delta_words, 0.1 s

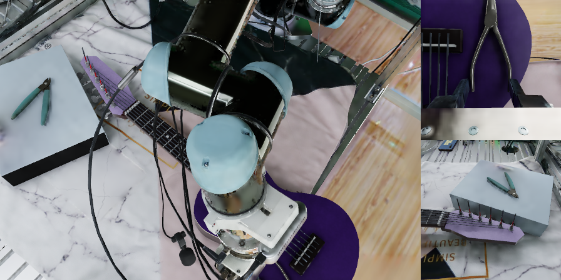R 137 683 103, 30 94 -19, -63 4 -77, 48. Camera 758, 5 88 47, 100 -6 0

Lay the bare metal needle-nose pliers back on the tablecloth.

R up 49 tipaway 0 close 23
